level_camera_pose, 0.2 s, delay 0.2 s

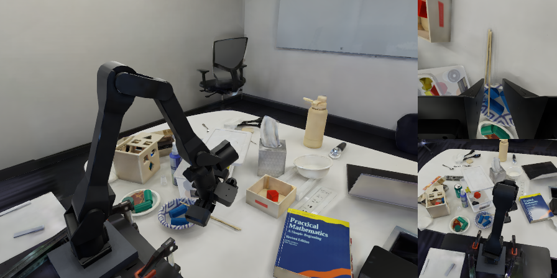R -6 536 631, 13 93 34, -41 37 -84, 26. Camera 646, -1 44 90, 100 3 0
R498634408513593534459537416026

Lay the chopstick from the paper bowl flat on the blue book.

R498634408512593535458537417026
